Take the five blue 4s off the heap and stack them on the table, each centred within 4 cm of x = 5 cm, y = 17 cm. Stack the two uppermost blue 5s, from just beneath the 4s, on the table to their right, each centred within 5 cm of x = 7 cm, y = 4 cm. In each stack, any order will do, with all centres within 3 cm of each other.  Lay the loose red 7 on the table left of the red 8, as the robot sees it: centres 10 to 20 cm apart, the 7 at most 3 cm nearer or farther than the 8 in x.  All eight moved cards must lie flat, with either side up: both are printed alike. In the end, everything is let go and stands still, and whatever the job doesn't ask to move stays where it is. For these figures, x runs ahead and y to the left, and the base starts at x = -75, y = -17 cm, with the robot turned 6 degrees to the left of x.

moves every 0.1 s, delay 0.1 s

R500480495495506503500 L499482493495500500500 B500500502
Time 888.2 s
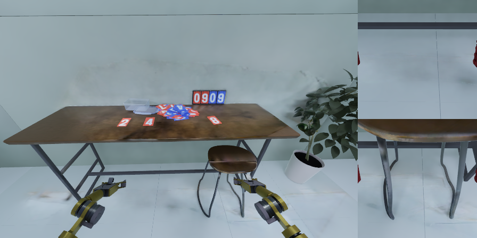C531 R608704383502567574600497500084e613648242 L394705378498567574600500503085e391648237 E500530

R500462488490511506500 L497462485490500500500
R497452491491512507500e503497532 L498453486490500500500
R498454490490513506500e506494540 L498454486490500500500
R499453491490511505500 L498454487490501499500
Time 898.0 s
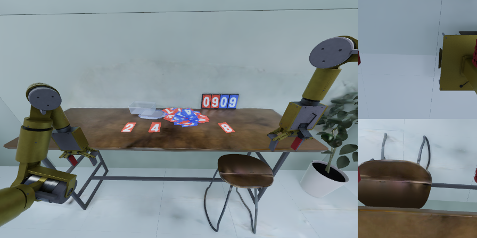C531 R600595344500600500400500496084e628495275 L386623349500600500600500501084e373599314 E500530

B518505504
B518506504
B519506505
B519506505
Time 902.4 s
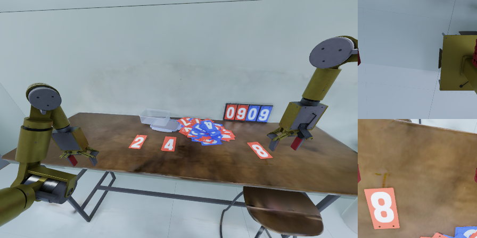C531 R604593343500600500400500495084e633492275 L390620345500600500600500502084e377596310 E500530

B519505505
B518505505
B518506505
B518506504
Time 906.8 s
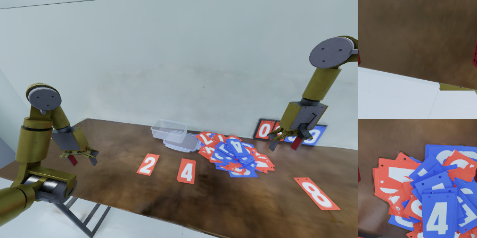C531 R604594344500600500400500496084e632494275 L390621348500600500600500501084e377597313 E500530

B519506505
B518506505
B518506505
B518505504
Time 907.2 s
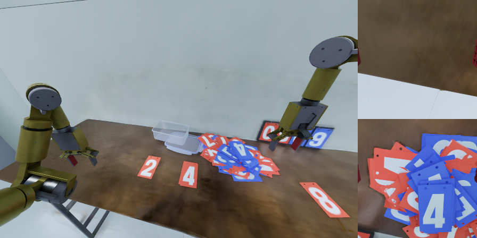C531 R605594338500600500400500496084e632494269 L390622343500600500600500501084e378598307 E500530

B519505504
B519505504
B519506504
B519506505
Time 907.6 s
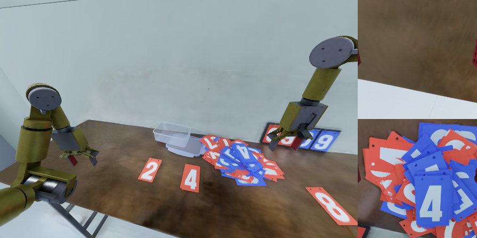C531 R609592339500600500400500496084e637492270 L395620344500600500600500501084e382595308 E500530

B519506505
B519506505
B518505505
B518505504
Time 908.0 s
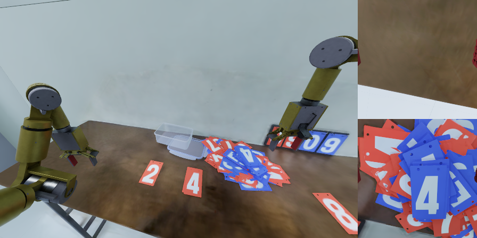C530 R607593339500600500400500496084e635492270 L393620345500600500600500501084e381596309 E500530

B518505504
B518506504
B519506505
B519506505
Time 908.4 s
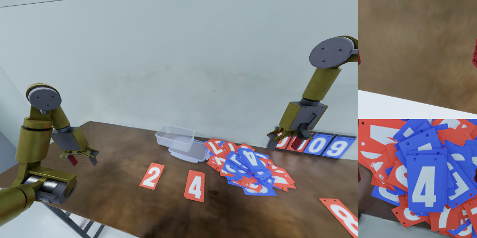C531 R608593337500600500400500496084e636493268 L393620341500600500600500501084e381596306 E500530

B519505505
B519505505
B514504503
B509503502
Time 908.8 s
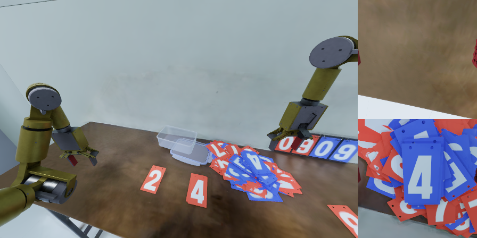C530 R605596340500600500400500497084e632496270 L391623346500600500600500500084e378599310 E500530

hold
hold
hold
hold
E325590
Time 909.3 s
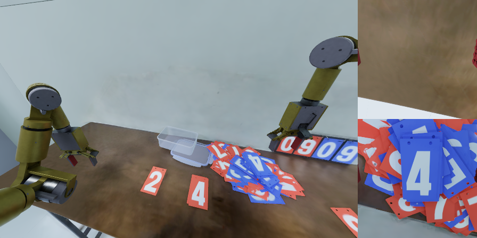C531 R603594343500600500400500495084e632493274 L389621345500600500600500502084e377597310 E496532

E325590
E371544
E442508
E487501
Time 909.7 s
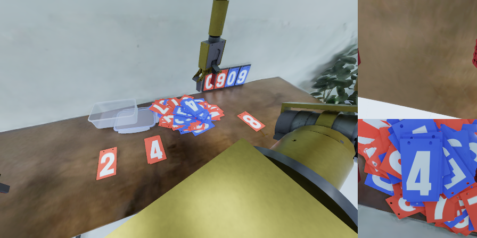C549 R529590380500600500418500443084e590490337 L346618269500600500584500554084e354594232 E467548

hold
hold
R496511506e494503505
R487540520501501500500e481513520
R479571530e468526535
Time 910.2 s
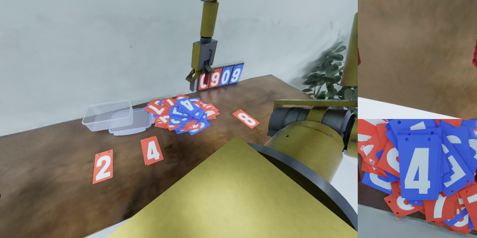C549 R526597381499600501420499440084e588494341 L350620260500600500581500558084e360596224 E465548

R478590529e462536541
R484586520500499499500e466537536
R492559508e478527523
R498524501e491512509
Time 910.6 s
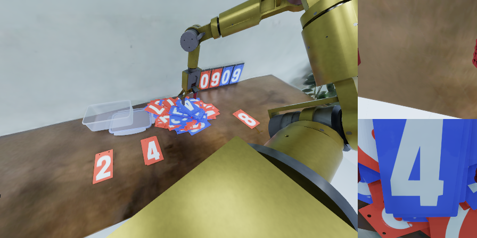C549 R517630392499600502420500440084e576506354 L350620260500600500581500558084e360596224 E465548

R500505499
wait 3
R501501501
R501502501
R501502501500499499500
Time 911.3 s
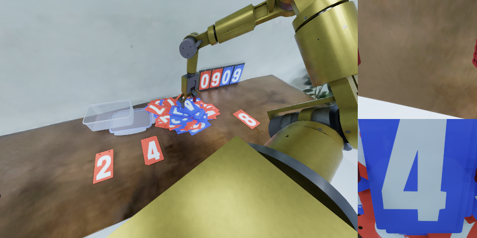C549 R517634392499600501420500440084e574509356 L350620260500600500581500558084e360596224 E465548

hold
R500501500
R501502500
R501502500
R500502500
R500503500
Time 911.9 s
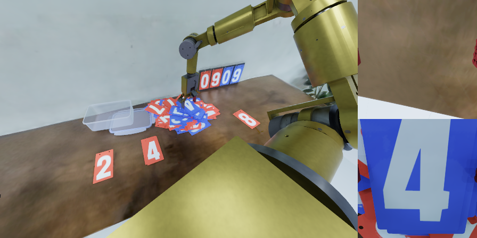C549 R517635393500600502420501440084e573509356 L350620260500600500581500558084e360596224 E465548

R500503500
hold
hold
hold
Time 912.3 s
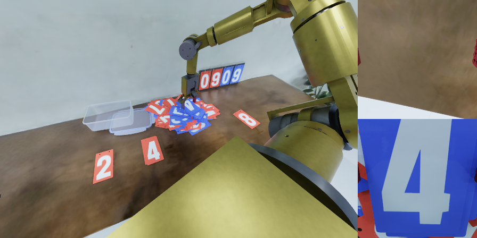C549 R517635393500600501420501439084e573509357 L350620260500600500581500558084e360596224 E465548

hold
hold
R500502500
R500502500
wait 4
R500500499500500500495
R500500499500500500495
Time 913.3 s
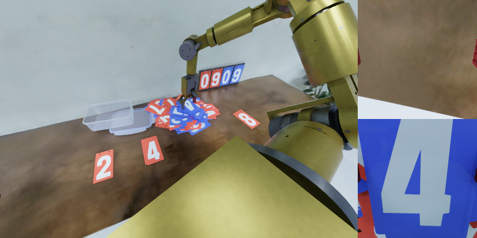C549 R517636392500600501421501439084e573510357 L350620260500600500581500558084e360596224 E465548

R499500500500500500495
R500500500500500500492
R500500500500500500495
R500500500500500500492
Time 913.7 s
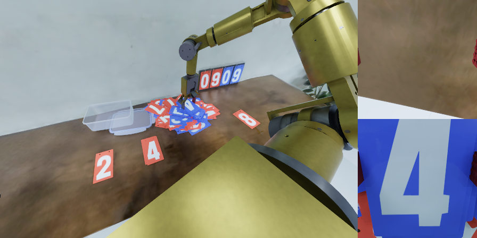C549 R517636392500600502421501439078e573510357 L350620260500600500581500558084e360596224 E465548

R501500500500500500492
R500500500500500500495
R500500500500500500495
R498494501500500500506
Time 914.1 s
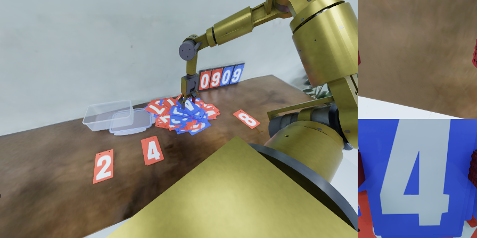C549 R517636393500600502421501439077e573509356 L350620260500600500581500558084e360596224 E465548

R496488501
R492474487500504500500
R490462473500507500500
R488462464500507501500
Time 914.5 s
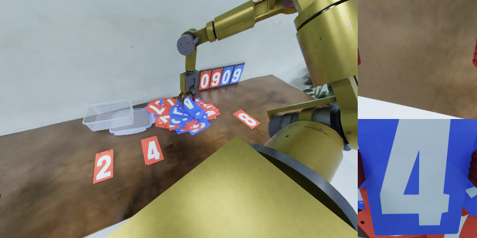C549 R515628389501600501418501443077e573506353 L350620260500600500581500558084e360596224 E465548

R486465458500507501500
R486467456500507500500
R486469455500507500500
R486469455500507501500
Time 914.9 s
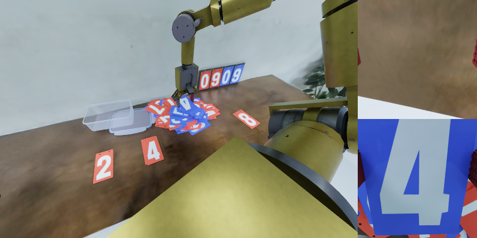C549 R510613370500600500411500454077e573495342 L350620260500600500581500558084e360596224 E465548

R486469456500507501500
R492482476500503500500
R498496495
hold
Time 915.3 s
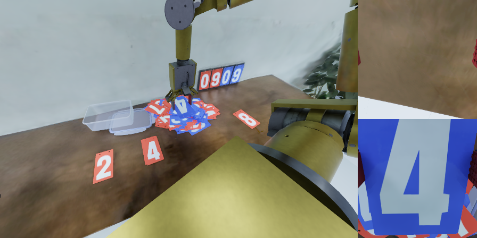C549 R505604356500600500408500460077e572489332 L350620260500600500581500558084e360596224 E465548

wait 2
R499502499e498500500
R498507496501501498500e494502502
R497514491502501496500e488505505
R494521484502500495500e483508506
R494526479502500495500e478510508
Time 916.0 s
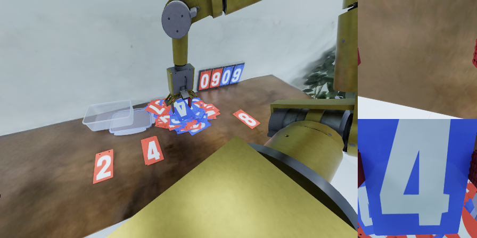C549 R504608353504600502408504462077e569491333 L350620260500600500581500558084e360596224 E465548

R491530474502500495500e475513509
R490533469502500495500e470516509
R487534463502499496500e469519509
R486534458502498498500e468521509
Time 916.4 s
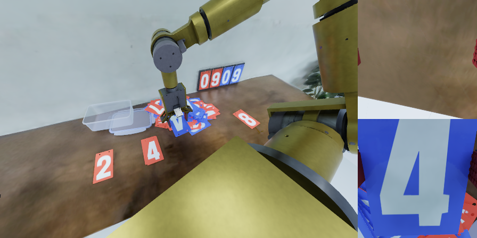C549 R500621342511599506408512463077e557497337 L350620260500600500581500558084e360596224 E465548

R484532452501498500500e469523508
R483530447500497501500e468525506
R483526444499497503500e470525504
R485522441498498504500e473525503
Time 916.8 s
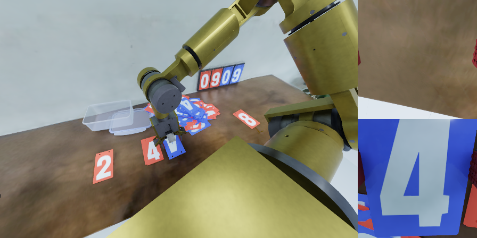C549 R492636318508599508408511461077e543508340 L350620260500600500581500558084e360596224 E465548

R486518440496499505500e475525502
R488513442495499505500e478523501
R490508449495499504500e481520499
R492504456495499504500e485516499
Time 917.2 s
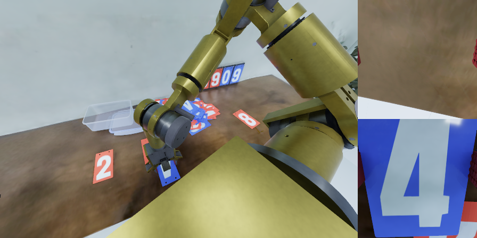C549 R487641297502600503408503461077e534517340 L350620260500600500581500558084e360596224 E465548

R496502467496499503500e490512499
R498501481e494507499
R499501493e498503500
hold
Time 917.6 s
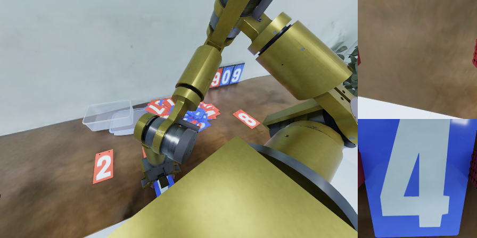C549 R485642285498600498409498460077e530521340 L350620260500600500581500558084e360596224 E465548

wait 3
R500501500
R500502500
hold
R500501500500500500514
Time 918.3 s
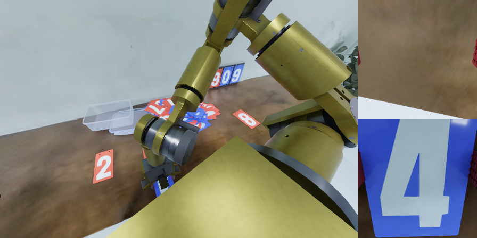C549 R485642284498600498409498459077e529522340 L350620260500600500581500558084e360596224 E465548

R500501500500500500506e500507506
R500502500500500500505e500509507
R500502499
hold
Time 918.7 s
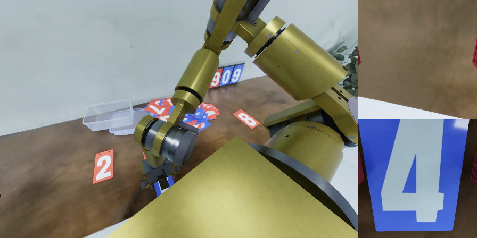C549 R485643284499600498409498459081e528524341 L350620260500600500581500558084e360596224 E465548

R500502501
R500502500
R500502500
R500502501e500508506
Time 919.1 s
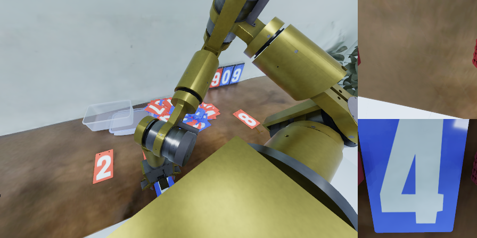C549 R485643284498600498409498459081e528524341 L350620260500600500581500558084e360596224 E465548

R500502500e499510506
R500502499
R500502500
hold
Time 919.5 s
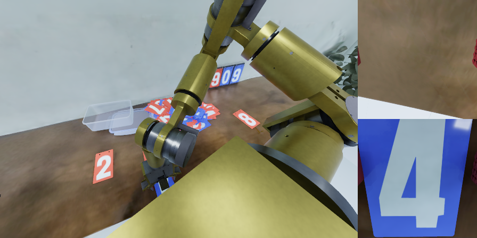C549 R485644284499600498409498459081e528527342 L350620260500600500581500558084e360596224 E465548

R500502500
R500502501
R501502501e500509506
R500502500e499510506
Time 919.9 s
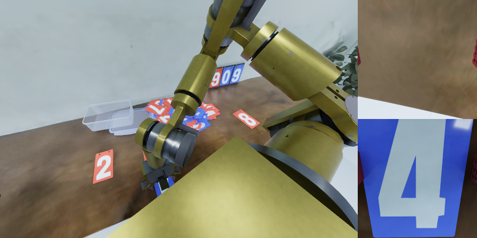C549 R485645284498600498409498459081e527527342 L350620260500600500581500558084e360596224 E465548

R500502499
R500502500
hold
R500500500
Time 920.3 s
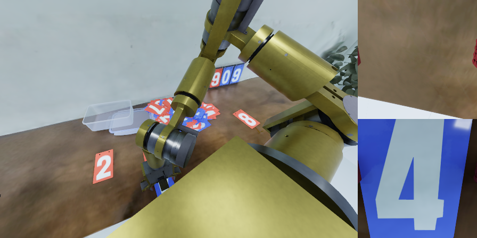C549 R484646284498600498409497459084e527529343 L350620260500600500581500558084e360596224 E465548

hold
R500499500
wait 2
R500494501
R500488501
R506473513502500499500
R513462526505499498500
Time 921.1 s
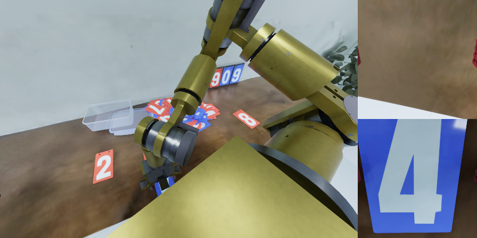C549 R486641285499600498409499459084e529527344 L350620260500600500581500558084e360596224 E465548

R516462535506500498500
R519466540505500497500
R520468542505500497500
R521469543505500498500
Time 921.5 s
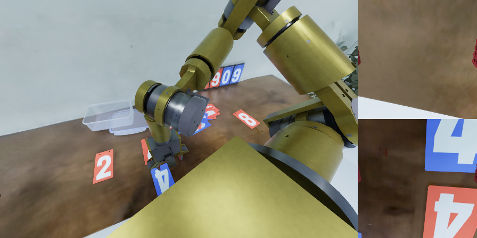C549 R494626300504600507409506458084e540519347 L350620260500600500581500558084e360596224 E465548

R521470543505500498500
R521470544506500498500e534482504
R521470544506500497500e533482502
R521469544506500497500
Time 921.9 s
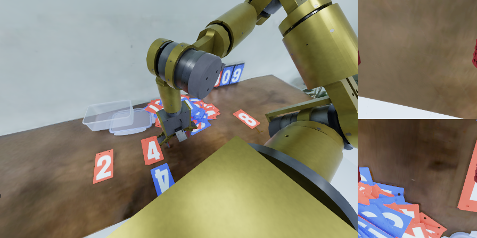C549 R503613319508599515410514458084e554512351 L350620260500600500581500558084e360596224 E465548

R521470543505500498500
R522470543505500498500
R522470543506500497500
R521470542506500497500
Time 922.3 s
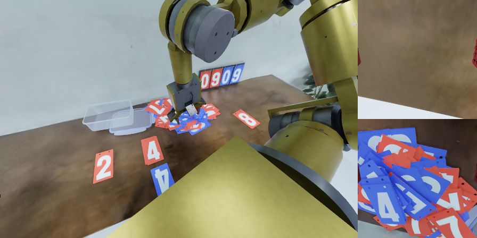C549 R514598341513596525412523459084e568508353 L350620260500600500581500558084e360596224 E465548

R511483524
R502497505e506496498
R501500501e503497497
hold
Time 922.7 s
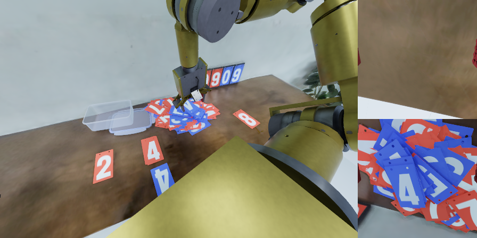C549 R517594347514595528411524460084e573506353 L350620260500600500581500558084e360596224 E465548

hold
hold
R499502501499500500500e501501501
R496507504496499501500e503504504
R492513509493498501500e504508508
